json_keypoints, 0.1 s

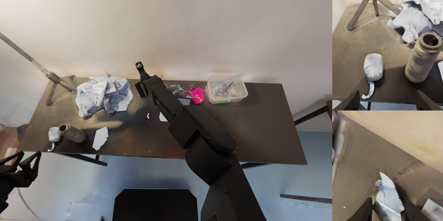R 649 16 34, 51 31 -80, 50 -86 -1, 30. L 308 357 149, 87 1 -50, 1 -100 0, 55. Camera 229 -97 659, 43 2 -90, 1 -100 -2
{"right": {"points": [587.3, -20.3, 130.6, 636.4, 38.1, 34.7, 661.7, -5.4, 34.3]}, "left": {"points": [203.6, 355.9, 209.2, 307.9, 319.7, 149.1, 307.2, 394.6, 149.3]}}

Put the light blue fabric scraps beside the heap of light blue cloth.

{"right": {"points": [583.6, -12.7, 117.7, 631.0, 44.4, 20.4, 656.0, 3.3, 20.4]}, "left": {"points": [203.6, 355.7, 208.9, 308.0, 319.0, 149.0, 307.1, 394.8, 149.0]}}
